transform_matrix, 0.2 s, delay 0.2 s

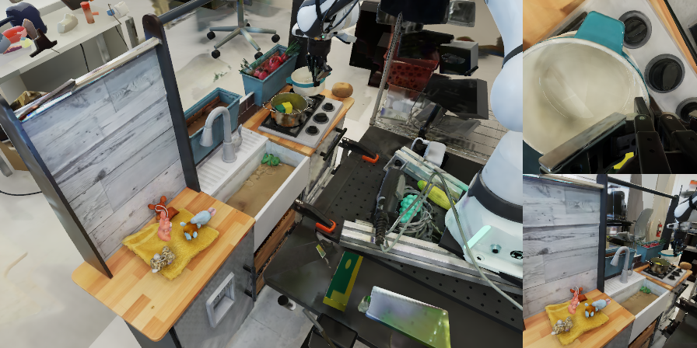R 611 -405 246, -3 -1 -100, -87 49 3, 5. Camera 103 625 926, 41 -57 -71, -81 -59 0
matrix: -0.488 -0.872 -0.034 0.611 -0.873 0.488 -0.008 -0.405 0.024 0.026 -0.999 0.246; gripper: 0.005

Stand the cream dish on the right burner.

matrix: -0.488 -0.873 -0.006 0.618 -0.873 0.488 -0.001 -0.408 0.004 0.005 -1.000 0.217; gripper: 0.000
